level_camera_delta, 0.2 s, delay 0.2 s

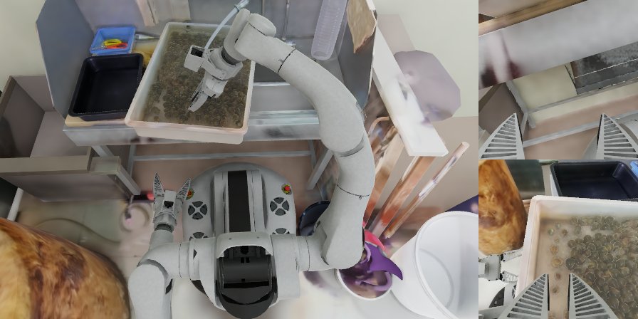R -149 750 608, -52 86 4, 11 2 99, 30. L -267 1063 480, -5 36 93, 96 28 -6, 119. Camera 1710, 0 88 47, 100 0 0

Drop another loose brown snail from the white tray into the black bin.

R426569501492485502504
